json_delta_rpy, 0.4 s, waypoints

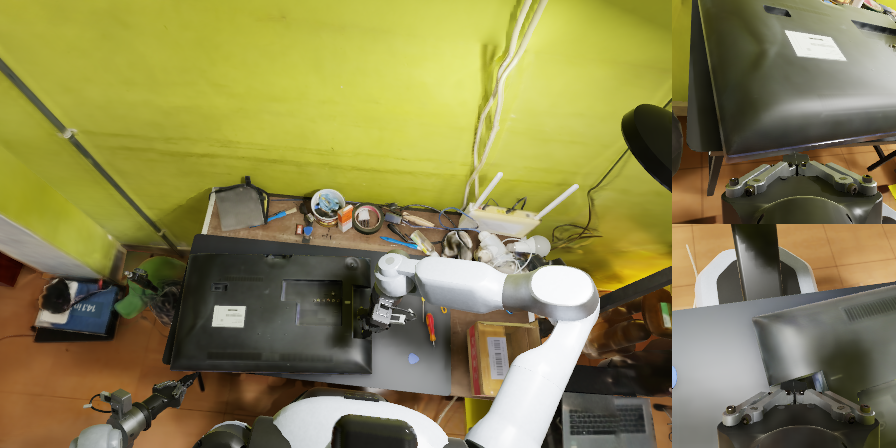R 289 -24 40, -35 18 -92, 20 97 12, 0. L 152 427 10, 62 -43 -66, -23 -90 37, 0. Camera 75 47 1252, 42 3 -91, 9 -100 1

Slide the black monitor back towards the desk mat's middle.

{"right": {"position": {"x": -8.2, "y": 1.5, "z": -0.3}, "rotation": {"roll": -0.5, "pitch": 1.5, "yaw": 0.5}}, "left": {"position": {"x": 26.0, "y": 3.5, "z": 9.1}, "rotation": {"roll": 0.2, "pitch": -2.1, "yaw": -0.3}}}
